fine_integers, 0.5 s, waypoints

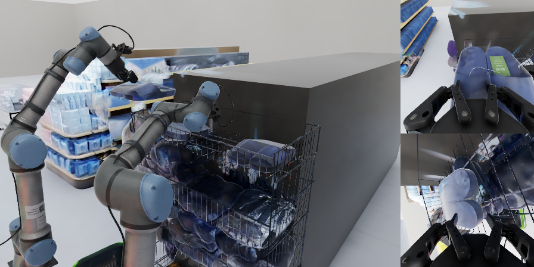R 623 -83 1241, 26 64 -72, -29 -66 -69, 76. L 524 179 1435, 68 3 -73, 3 -100 -2, 58. Camera -279 -1003 1648, 69 65 -31, 68 -73 0
62269,-8295,124096,-23319,4838,-1737,7561,52375,17931,143471,-28990,-337,-11354,5848

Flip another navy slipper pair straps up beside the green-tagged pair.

63377,-5457,121591,-23340,4864,-1901,7636,52613,17861,143291,-29263,-484,-11131,1943
